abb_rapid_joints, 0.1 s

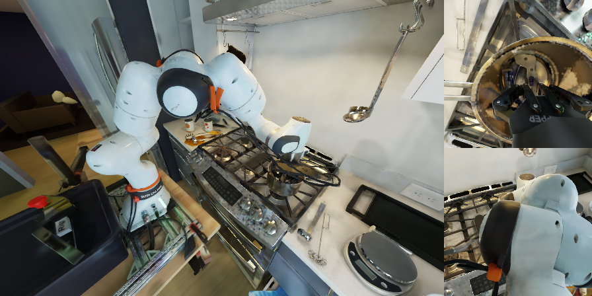R joints -63 36 25 -106 -21 138 -53, 492 -407 70, -1 0 -100, -44 90 1, 20. Camera -59 -538 639, 57 58 -58, 69 -72 -3
MoveAbsJ [-62.6,36.3,25.1,-105.7,-20.8,137.8,-53.0], vmax, fine, tool0;
g_MoveTo 19.9;

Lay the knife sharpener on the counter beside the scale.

MoveAbsJ [-65.3,27.7,28.6,-105.9,-15.7,130.2,-56.1], vmax, fine, tool0;
g_MoveTo 0.2;
